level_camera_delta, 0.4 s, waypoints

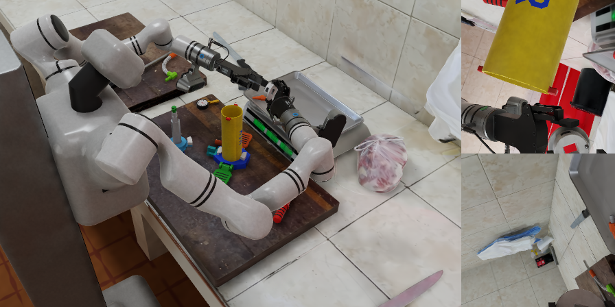R 113 746 1036, -24 14 96, -27 94 -20, 51. L 76 739 1064, 83 12 -55, 49 32 81, 48. Camera 1010, 0 68 73, 100 0 0

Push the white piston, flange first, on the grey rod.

R500500500500500500487 L519504486500500500501
